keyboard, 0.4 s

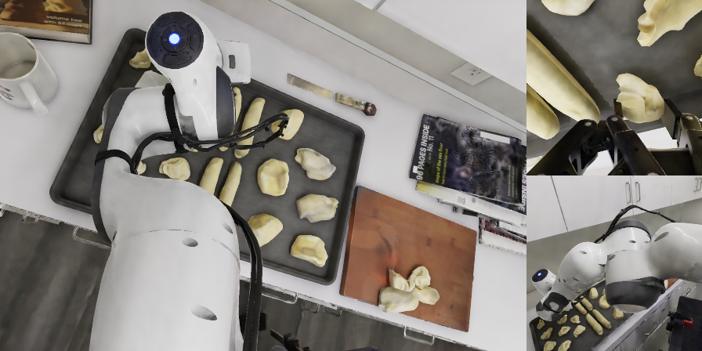R 110 686 359, 28 90 34, -76 -1 65, 42. Camera 724, 31 93 21, 95 -32 0

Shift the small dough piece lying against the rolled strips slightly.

> f10 x40
